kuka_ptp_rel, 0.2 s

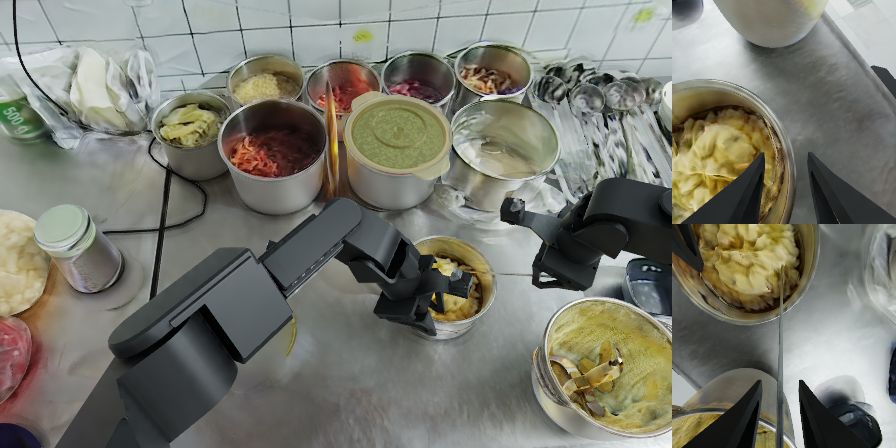R joints -60 56 76 -91 -69 21 70, 430 -292 149, 9 12 -99, 83 -56 1, 31. L joints 54 2 -64 49 26 -72 -31, 401 -139 80, -29 -55 -78, -88 47 0, 37. Camera 106 28 790, 56 -4 -83, -7 -100 0

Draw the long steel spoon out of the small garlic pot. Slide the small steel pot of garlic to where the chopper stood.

R: PTP_REL {A1 0.21, A2 -0.03, A3 -0.20, A4 0.05, A5 0.03, A6 0.05, A7 0.07}
R: GRIP(30.9)
L: PTP_REL {A1 0.03, A2 -0.01, A3 0.02, A4 -0.36, A5 -0.66, A6 -0.47, A7 1.24}
L: GRIP(37.6)
